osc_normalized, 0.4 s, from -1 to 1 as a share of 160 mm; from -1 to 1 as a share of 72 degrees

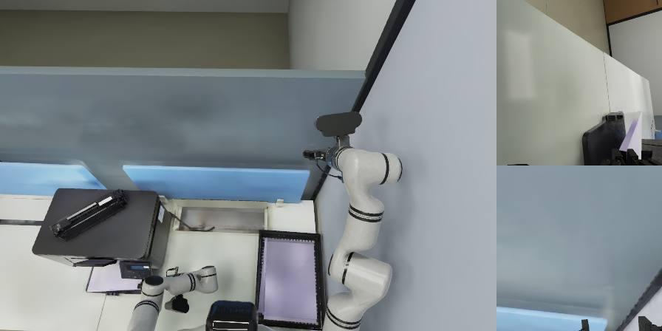R 520 -229 601, 61 8 -79, 15 -99 2, 62. L 197 406 58, -8 90 -43, 10 43 90, 9. Camera 75 -43 1294, 49 2 -87, 3 -100 -1

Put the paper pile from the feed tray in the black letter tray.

[0.000, 0.000, 0.000, 0.000, 0.000, 0.000, -1.00, -0.155, -0.012, 0.020, -0.002, 0.004, 0.003, 1.00]
